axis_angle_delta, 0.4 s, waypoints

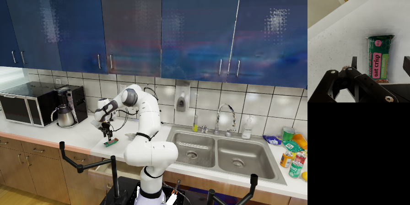R 453 514 254, -1 -2 -100, 52 85 -2, 74. Camera -700 -216 1102, 89 26 -37, 28 -96 0

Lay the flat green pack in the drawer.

position: 0.6 0.6 -5.4; rotation: 0.77 -0.61 0.18 1.1; gripper: 7.5
